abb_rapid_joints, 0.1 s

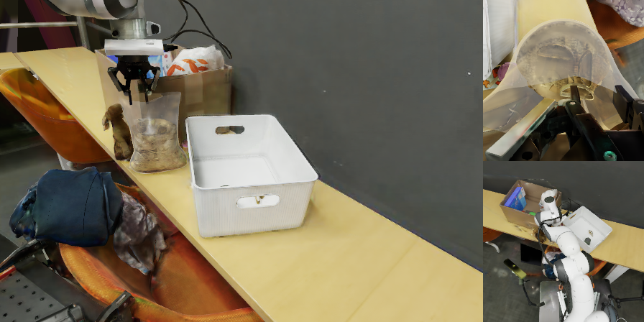R joints 12 45 8 -67 -6 113 -29, 724 217 225, -1 1 -100, -74 67 2, 40. Camera 172 -446 549, 73 42 -54, 52 -85 5
MoveAbsJ [11.6,44.9,7.6,-67.1,-5.8,112.7,-29.3], vmax, fine, tool0;
g_MoveTo 40.0;

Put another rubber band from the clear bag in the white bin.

MoveAbsJ [11.6,45.7,7.6,-66.2,-7.1,113.0,-29.3], vmax, fine, tool0;
g_MoveTo 39.7;
